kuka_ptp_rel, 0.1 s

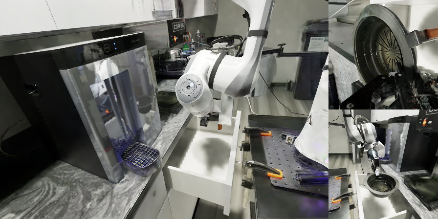R joints -22 13 32 -149 -68 118 70, 365 -85 258, -3 -76 -65, 5 65 -76, 15. Camera 278 533 626, 38 -80 -46, -92 -36 -14

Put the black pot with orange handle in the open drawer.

PTP_REL {A1 0.47, A2 2.73, A3 -0.93, A4 1.20, A5 -1.53, A6 -0.21, A7 1.81}
GRIP(0.2)
